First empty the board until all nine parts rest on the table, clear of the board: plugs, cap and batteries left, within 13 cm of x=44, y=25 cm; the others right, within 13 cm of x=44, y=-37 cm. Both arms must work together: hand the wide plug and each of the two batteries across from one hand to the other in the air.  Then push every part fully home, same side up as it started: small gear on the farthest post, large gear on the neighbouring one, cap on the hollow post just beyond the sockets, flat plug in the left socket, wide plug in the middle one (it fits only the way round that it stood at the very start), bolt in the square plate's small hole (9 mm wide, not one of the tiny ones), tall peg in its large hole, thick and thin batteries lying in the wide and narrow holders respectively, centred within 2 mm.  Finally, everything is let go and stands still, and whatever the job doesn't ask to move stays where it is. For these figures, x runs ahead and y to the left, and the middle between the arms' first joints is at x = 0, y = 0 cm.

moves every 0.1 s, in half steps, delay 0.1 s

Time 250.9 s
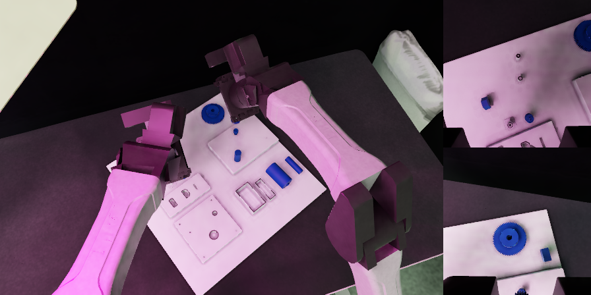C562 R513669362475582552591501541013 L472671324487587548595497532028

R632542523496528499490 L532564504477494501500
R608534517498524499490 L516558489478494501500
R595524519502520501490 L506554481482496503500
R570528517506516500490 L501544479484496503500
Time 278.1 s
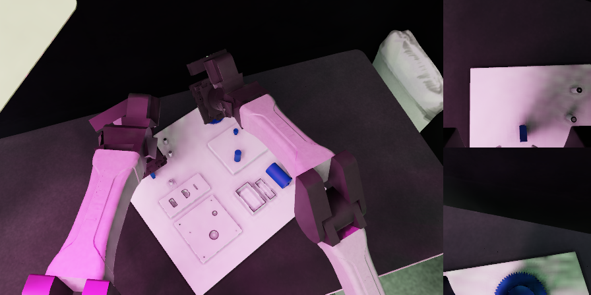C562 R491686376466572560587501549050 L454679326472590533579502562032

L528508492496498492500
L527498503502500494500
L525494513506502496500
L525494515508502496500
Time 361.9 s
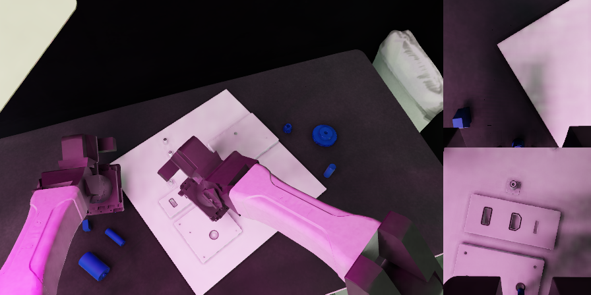C562 R493682306475594523565499576009 L434689308494594533599502514031

R500506500
R500506500
R500508500
R500508500
R503508499
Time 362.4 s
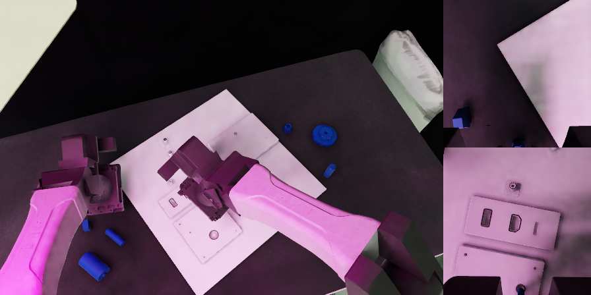C562 R493682306474594523565499576009 L434689308494594533599502514031

R503508499
R501506498
R501504498
R500504500
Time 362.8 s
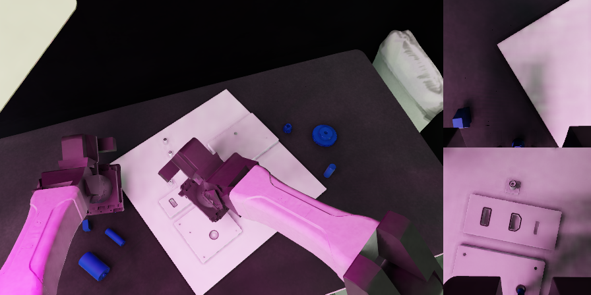C562 R493683306474594523565499576009 L434689308494594533599502514031

R500504500
hold
R500504500
R502506501
R502506501
R501508498
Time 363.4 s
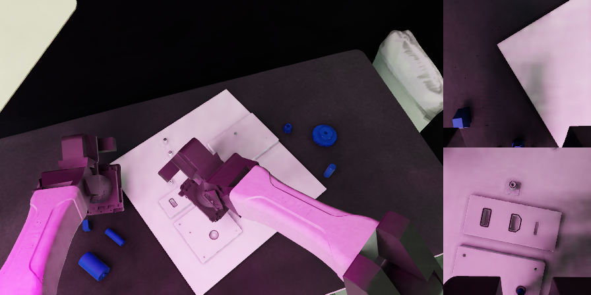C562 R493683306474594523565499576009 L434689308494594533599502514031

R501508498
R501510498
R501508498
R501506498
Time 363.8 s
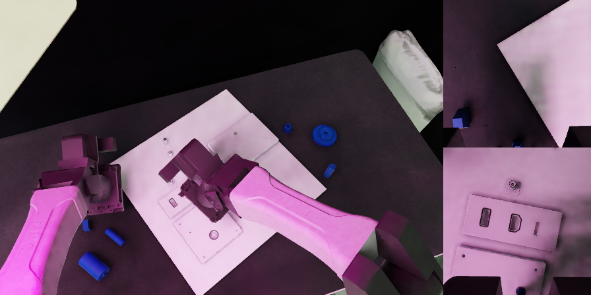C562 R493684306474594523565499576009 L434689308494594533599502514031

R503506499
R503506499
R503506499
R501504498
R501504498
R501504498
R503504499
R503504499
R503504499
R501504498
hold
R501506498
R502508501
R502512501
R503514499
R501516498
R501518498
R501514498
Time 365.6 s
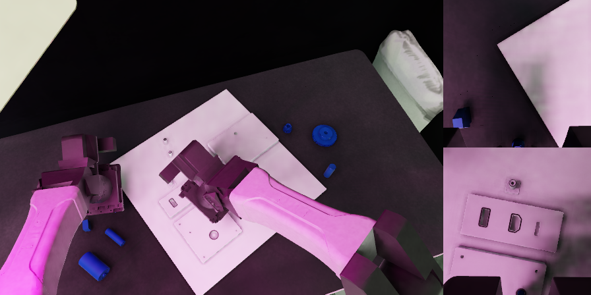C562 R493685306474594523565499576009 L434689308494594533599502514031

R501512498
R501508498
R503508499
R503508499
R503508499
R501508498
R501508498
R501508498
R502508501
R502508501
R503506499
R501506498
R501502498499500497526 L500500500500500500470
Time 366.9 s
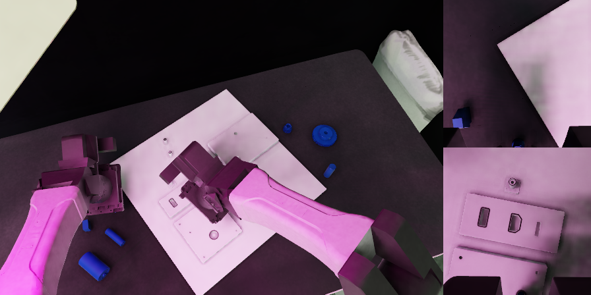C562 R493686306474594523565499576009 L434689308494594533599502514031

R503498499499500497526 L500500500500500500470
R503496499499500497523 L500500500500500500483
R499484502 L501500498500500500491
R500500500 L500500500500500500491
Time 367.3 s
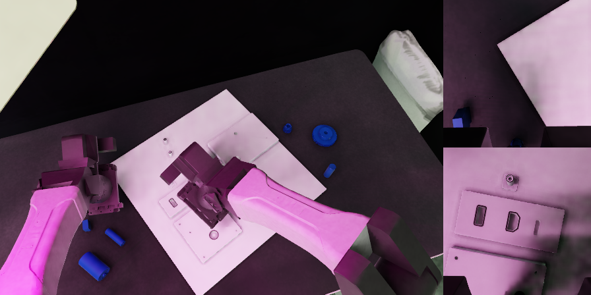C562 R493687306475594523566499575035 L434689308494594533599502514010

L500500500500500500491
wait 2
R500476500 L500480500
R500450500 L500458500
R506400502500502500500 L533438515500508500491
R511350504 L563426532502516501491
